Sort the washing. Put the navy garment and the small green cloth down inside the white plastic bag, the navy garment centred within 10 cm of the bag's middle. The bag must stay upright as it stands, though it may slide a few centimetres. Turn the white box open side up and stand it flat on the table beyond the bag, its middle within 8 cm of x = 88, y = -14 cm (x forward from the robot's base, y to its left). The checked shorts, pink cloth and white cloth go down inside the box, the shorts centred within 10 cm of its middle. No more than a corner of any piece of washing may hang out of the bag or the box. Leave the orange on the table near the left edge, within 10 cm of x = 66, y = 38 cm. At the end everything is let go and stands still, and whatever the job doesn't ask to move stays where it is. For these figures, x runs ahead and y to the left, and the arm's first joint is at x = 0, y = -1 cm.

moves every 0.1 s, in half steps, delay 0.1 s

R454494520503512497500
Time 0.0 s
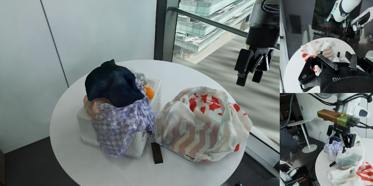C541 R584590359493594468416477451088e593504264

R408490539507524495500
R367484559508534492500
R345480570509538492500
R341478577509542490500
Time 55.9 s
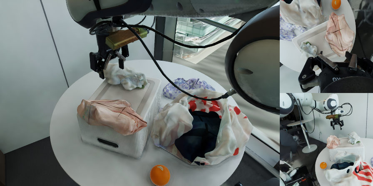C541 R477601393501600500429500430088e550523298

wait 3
R493538483501478502500
R485578470501454502500
R482614464501436502500
R482636464501428502500
R488642472503446503500
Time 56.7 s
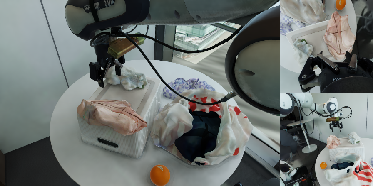C541 R474610389501600499444500417088e549524298

R494638481503468503500
R499618487503484503500
R501600493503490503500
R502576499504492505500
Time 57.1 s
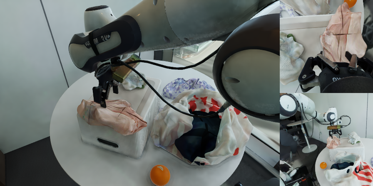C541 R473630385502600498457499409088e547526300

R501562502504494505500
R501540502502494506500
R501524502502496504500
R500516500502496504500
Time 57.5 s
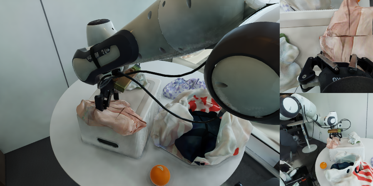C541 R473637385502600499459500409088e545528301

R500516500
R500516500
R500516500
R502516499
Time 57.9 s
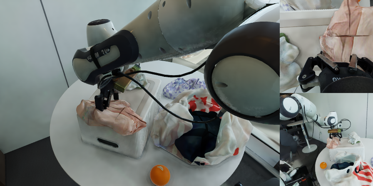C541 R473638386501600499459500409088e545528301

R504514498
R503514497501498502460
R503512497501500502460
R506514498501500502460
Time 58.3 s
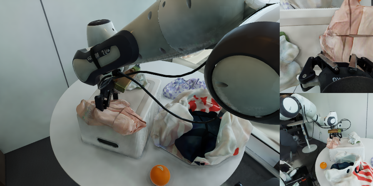C541 R472637386501600500460500408081e545528301

R510520498500500500460
R512526493497500499460
R508524492497500499460
R507524491497500499460
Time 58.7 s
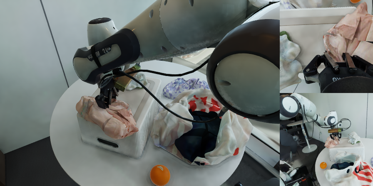C541 R472636387500600501460501408054e546528301

R507524491497500499460
R507524491497500499460
R507524491
R507496491
R507470491
R507422491
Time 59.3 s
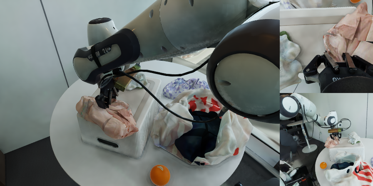C541 R472636387500600501460501408054e546527301

R507374491
R510326493
R513296499
R544300516500504500490
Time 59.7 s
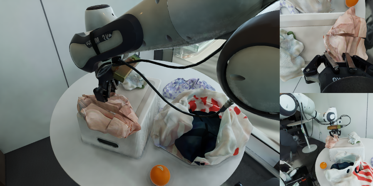C541 R472624386500600500460500408054e549525299

R571316533502508499490
R609366556504516500490
R635408571505520502490
R652446576503522503490
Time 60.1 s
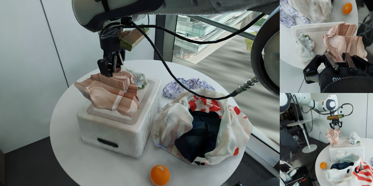C541 R481600392498600502455501411054e555519296

R660470575503522503490
R658480569502524504490
R651480568505524507490
R645478569506524508490
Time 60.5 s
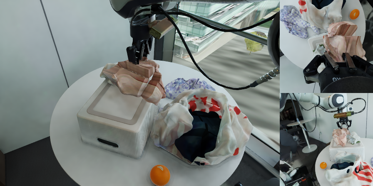C541 R506598406499600503444502417054e562517298

R641476570507522510490
R639476571507522512490
R638474574507522512490
R640476577507524512490
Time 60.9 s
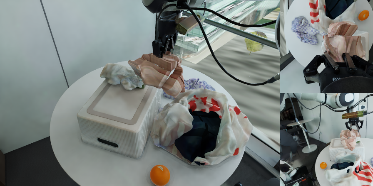C541 R530598418498600506434503425054e568517300

R637478581507524512490
R635480588507524510490
R634480595508522509490
R633480602508522508490
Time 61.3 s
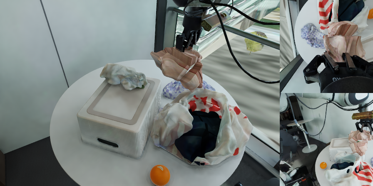C541 R553597428495599509425502434054e573518304

R633480606508522508490
R633480608508522508490
R634480606508522508490
R634480604505522507490
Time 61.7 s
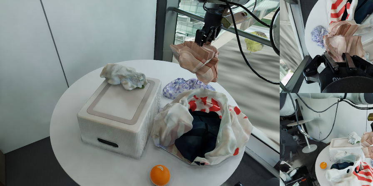C541 R576598442494599513417502444054e578524313

R634478604505522507490
R629500604509522507490
R623522604515524504490
R593568584512516503490
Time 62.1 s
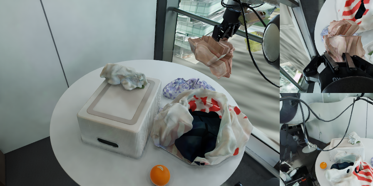C541 R599599454492598518410501456054e585534323

R563604571510508502490
R525630553503502501490
R500642541498498501490
R488644533
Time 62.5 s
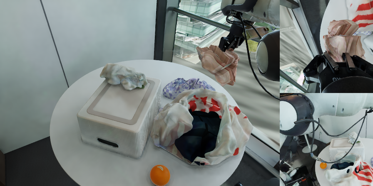C541 R612618461493598518407501462054e590545331

R485644530
R488642527506498504490
R490642522508498503490
R491626519508498503490
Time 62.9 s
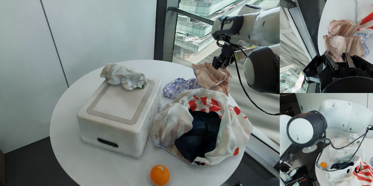C541 R611645462493598516408500462054e590556336

R493610518506498504490
R490580517506498504490
R487556521506498504490
R486524523506498504490
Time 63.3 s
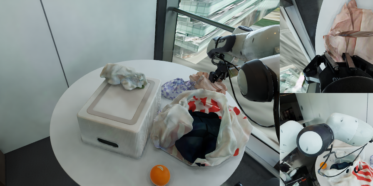C541 R612665462494598517408501462054e591565339

R483504522506496504490
R483494522506496504490
R484490520505498502490
R484490520505498502490
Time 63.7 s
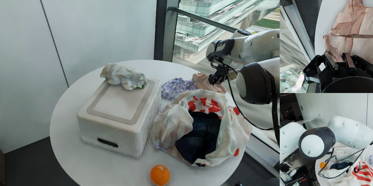C541 R612668462494598517408501462054e591567339

R484490520503498503490
R486490519
R490492513
R496494506
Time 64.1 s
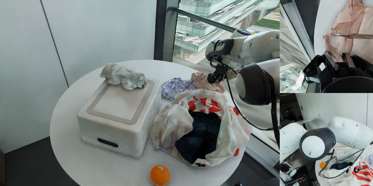C541 R610668464493598519408500461054e591568340

R498496501
R501496497
R502496495
R502496495
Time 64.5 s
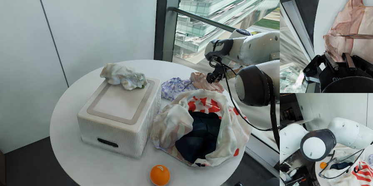C541 R609667465492598520408501461054e591569340

R504496494
R505498496
R505498496
R503498497
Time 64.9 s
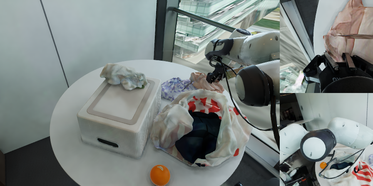C541 R609667465492598519408500461054e591569340

R503498497
hold
hold
hold
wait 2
